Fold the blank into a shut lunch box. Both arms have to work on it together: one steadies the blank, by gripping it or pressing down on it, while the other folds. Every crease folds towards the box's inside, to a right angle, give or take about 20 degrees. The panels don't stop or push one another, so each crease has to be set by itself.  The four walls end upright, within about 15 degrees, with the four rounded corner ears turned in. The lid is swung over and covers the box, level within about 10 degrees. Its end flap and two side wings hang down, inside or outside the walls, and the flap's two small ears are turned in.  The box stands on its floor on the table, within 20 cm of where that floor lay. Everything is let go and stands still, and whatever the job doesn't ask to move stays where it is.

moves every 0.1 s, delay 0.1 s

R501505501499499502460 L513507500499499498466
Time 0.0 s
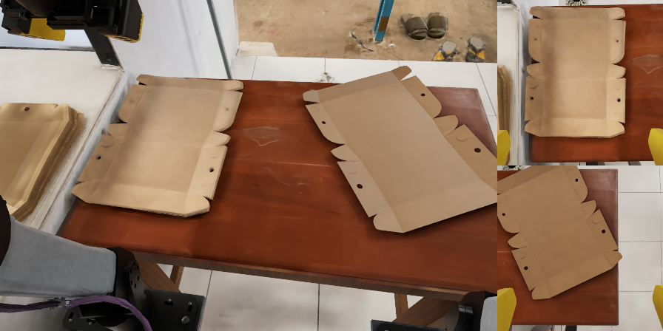C554 R581561330506588548599500487093 L447562350507589545599500485093

R502510502499498504460 L527514499498497495466
R502515503498497506462 L537519499498495493483
R501517506499495507482 L539517500499493492500
R499516509500494508491 L537512501502490492500
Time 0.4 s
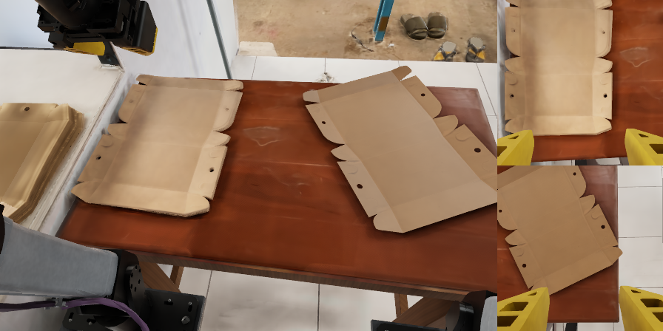C554 R583565329504589545599502487037 L458570349512592538599493484060

R499515510501493508500 L536510502503489492500
R498515510501493508500 L537510502503489491500
R498515510501493508500 L536510503503489491500
R498515510502493508500 L536511503502489491500
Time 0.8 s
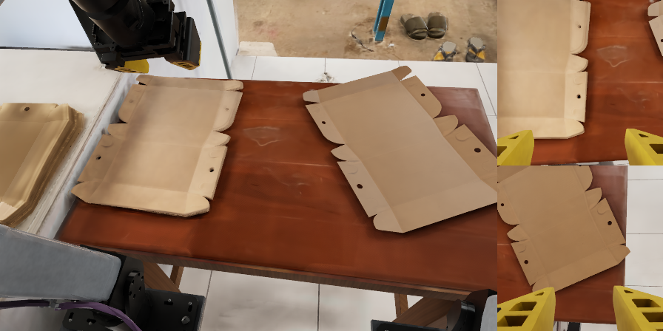C554 R584570330497590543599508489037 L471576348516592536599486490060

R499515510502493509500 L537511504502489491500
R499515510502493509500 L538512505502489490500
R498515510501492509500 L539515506501489491500
R497515510501492509500 L540517507500489491500
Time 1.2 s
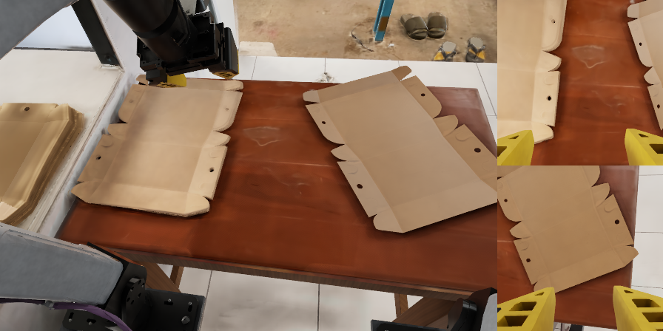C554 R585575331490591541599514493037 L483581346522591536598478496060

R497515509501493509500 L541519508500489491500
R497515508502493509500 L540520508500489491500
R497515507502493509500 L541519507500490491500
R498515508501493510500 L541518508500490491500
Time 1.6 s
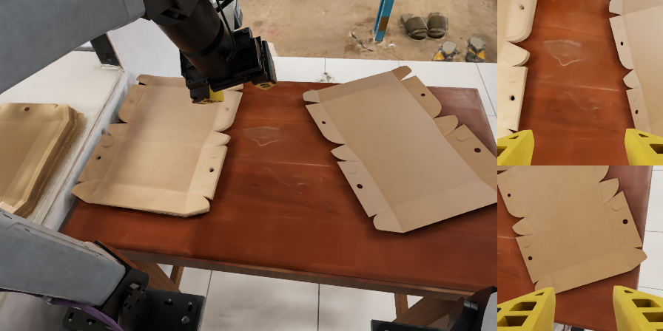C554 R586580332483590539598520496037 L496588346526590534596471503060

R498515508501493510500 L542518508500490491500
R497516508501493510500 L542519508499490491500
R496515507501494510500 L542520507499490490500
R496515506501494510500 L543520507499490490500
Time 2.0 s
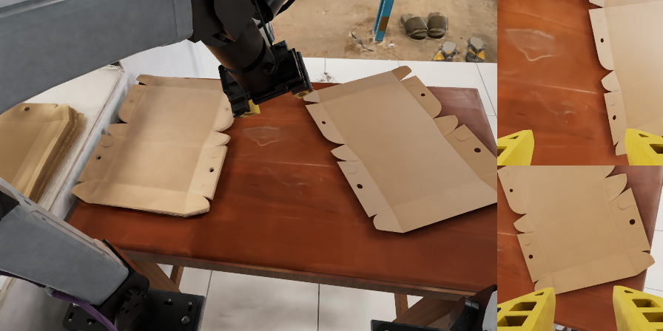C554 R587585333475590536596526500037 L509594346531589533593464509060

R497515506501494510500 L543520506499491490500
R497516506501494511500 L544519506500491490500
R496516506501494511500 L544519506500491490500
R496516506501494511500 L544519506499491491500
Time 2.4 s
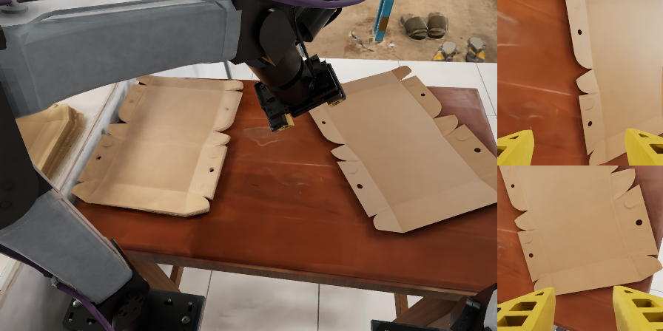C554 R588590335468589534594533503037 L524602346537587532589457517060

R495515505501494511500 L544520506499491491500
R496515505501494511500 L544518506499491490500
R496515504501494511500 L546514508500491489500
R495515504500495512500 L548510509501491488500
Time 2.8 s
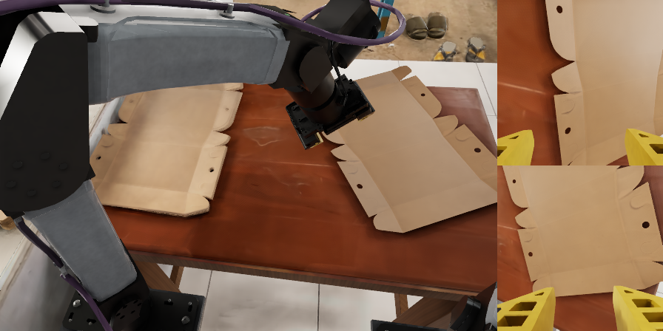C554 R589595336462587531592538506037 L534611345539587530586454523060

R495515504500495512500 L550509510501492488500
R495515504500495512500 L552507510502492487500
R495514504501495512500 L553506510502492487500
R495512504501495512500 L550505509502492488500
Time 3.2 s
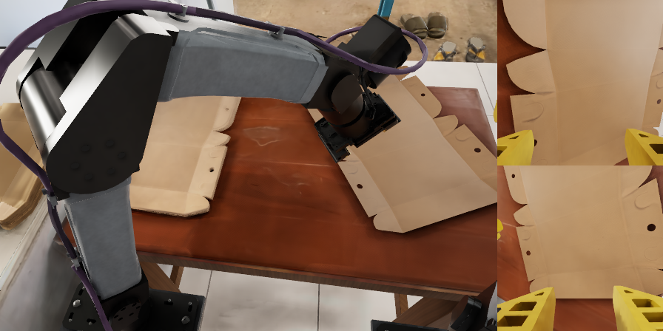C554 R590600337456585528590544509037 L547618345544585529580448529060

R495507503501496510500 L539501510502493490500
R495505503501497510500 L533499510502493491500
R494502503502497509500 L529498510502494491500
R495501503502498509500 L529499509502495492500
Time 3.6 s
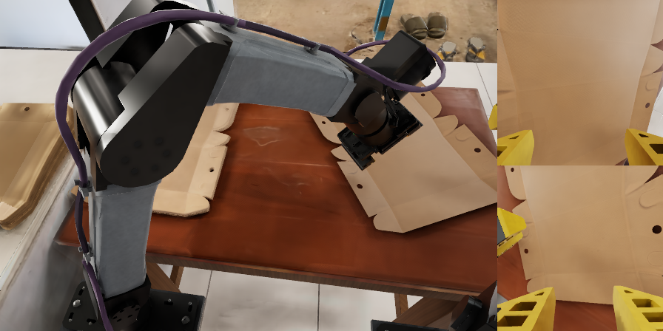C554 R590604338451583526587547511037 L556621345548583530575444534060

R495500503501498509500 L527500506502496493500
R495499503501499508500 L524499506502496494500
R495498503501499508500 L521497506503496494500
R495496503502499508500 L520496507503497495500
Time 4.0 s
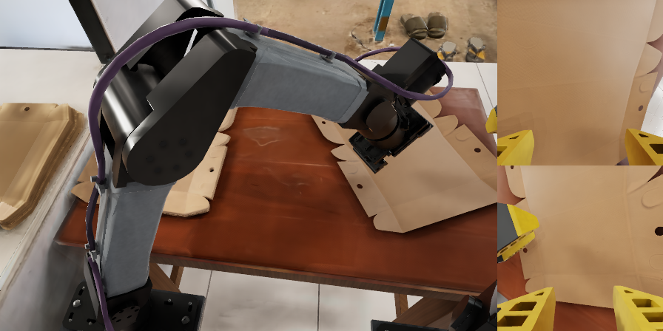C554 R590606338449583525586549512037 L560623345550581531573442537060

R495497503502499508500 L519497507503497495500
R495497503501499508500 L519497507503497495500
R495496503501499508500 L518498506503497496500
R495495503501500507500 L515497506503498496500
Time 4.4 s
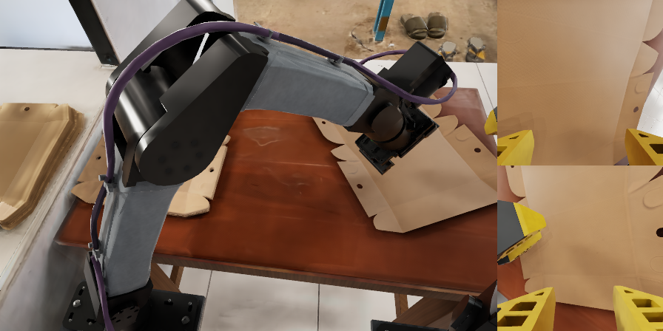C554 R590607338448582524585550513037 L563624345551580531571440538060

R495494502501500507500 L513495506503498497500
R494493501501500507500 L511494506503498497500
R494493501501500507500 L510495506503498497500
R494493501501500507500 L510495505503498498500
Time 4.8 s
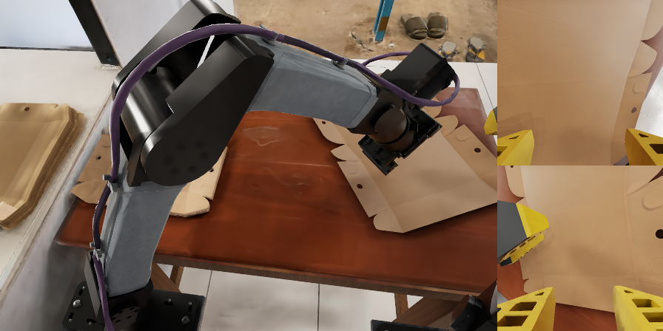C554 R590607339447581525585551514037 L564624346551580532570440538060

R494494500500500506500 L509496505503499498500
R494496498499500505500 L508496504502499498500
R496497497499500504500 L505498503
R497499498 L502499502
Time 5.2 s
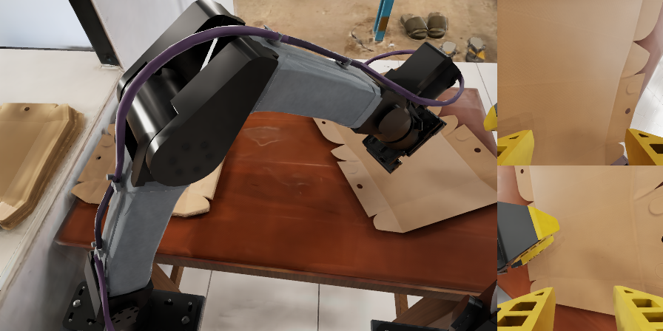C554 R589606339443579525582555514037 L566623347552578534569438538060

hold
hold
hold
hold
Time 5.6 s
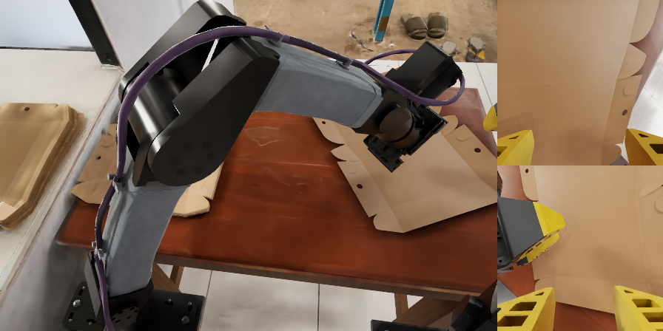C554 R589606339442578525582556514037 L566623347552578534568437538060

R501501501 L502508500
R502502501 L504517500
R502504502499499501500 L503521499
R503504503 L502520499
R503505503499498501500 L500515499
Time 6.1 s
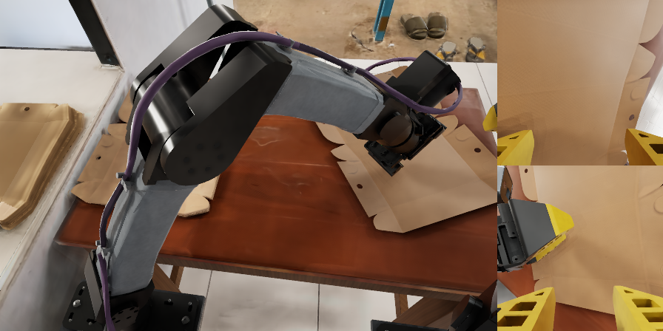C554 R589607339442578524581557514037 L568628347553578534568438538060

R502505502499497502500 L498513499
R502505502498497502500 L496512498
R501505502498497503500 L494512497
R501506502498497503500 L490512495
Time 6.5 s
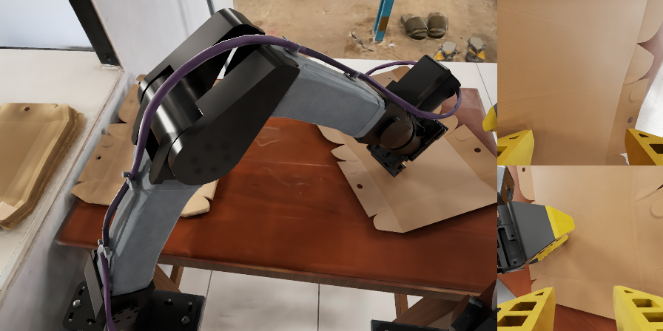C554 R590609341440577522580558515037 L569628348554576535567435537060

R500506502497496503500 L486513493499500503500
R499508503497496504500 L478511490499500503500
R497509503497495505500 L471509487498500503500
R493512502496495506500 L459509482498500505500
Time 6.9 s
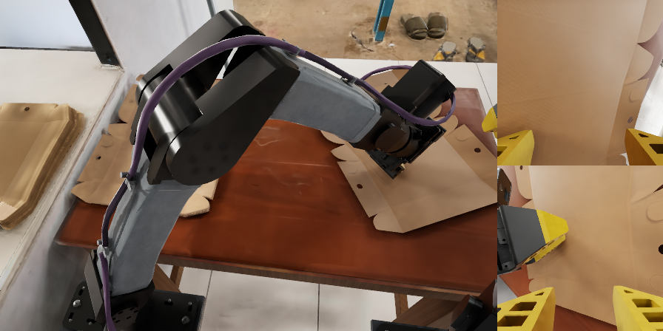C554 R592611342437575518577561516037 L569629348558573537564432535060

R490514502495494507500 L450509478497500507500
R484515502495493507500 L445510477496500508500
R480515502495493507500 L448510479496500508500
R480511501496494505500 L457510483497501507500
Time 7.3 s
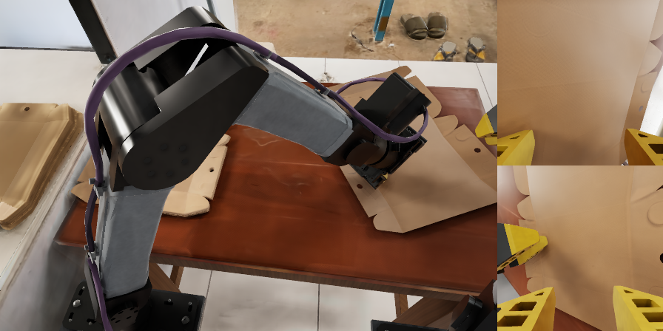C554 R590617343431572512573567517037 L558629342557574536564432536059

R481509500497495505500 L461509485497501507500
R483508499497495505500 L464509487497501507500
R483509498497496505500 L464509487497501507500
R483509498496496504500 L466509489497501507500
